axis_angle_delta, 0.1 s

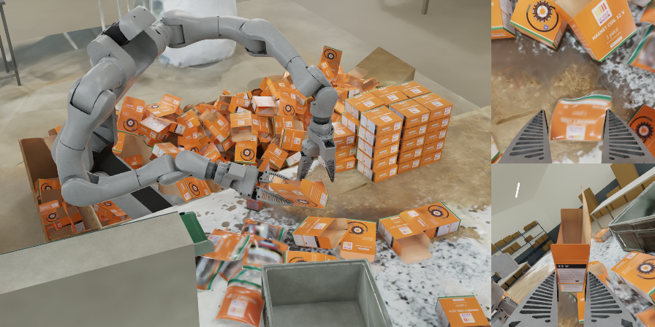R 550 -83 190, 97 13 -19, -1 -80 -60, 51. L 580 119 108, -1 2 -100, -82 -57 0, 106. Camera 908 -1462 1270, -28 78 -56, 94 34 0

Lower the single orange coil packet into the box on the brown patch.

right rotation: -0.05 1.00 0.06 0.1; gripper: 4.7
left position: -0.6 0.3 0.0; rotation: 0.70 0.50 -0.51 3.0; gripper: 10.6
